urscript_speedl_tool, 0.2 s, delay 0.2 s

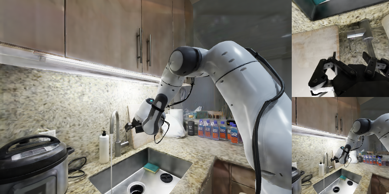R -113 247 889, -42 67 60, -82 -1 -57, 89. Camera 427, 0 -1 100, 100 1 0

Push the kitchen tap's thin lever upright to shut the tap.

speedl(in_tool([0.002, -0.002, 0.000, 0.00, 0.00, 0.00]), a=5)
rq_move(1)
